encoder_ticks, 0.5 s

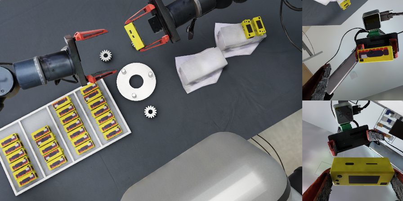R joints 30 126 -74 91 -35 52, 444 -107 349, 4 100 1, -91 4 -41, 60. L joints -37 150 -87 -67 39 -66, 450 -28 338, -19 -95 -24, 76 -30 58, 86. Camera 217 8 919, 15 -10 -98, -55 -84 0
2390,3484,1208,3087,1652,2639,60,1626,3757,1054,1290,2494,1302,86

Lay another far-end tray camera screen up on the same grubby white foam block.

2549,3415,1311,2611,1680,3291,47,1495,3806,966,1451,2706,1222,87
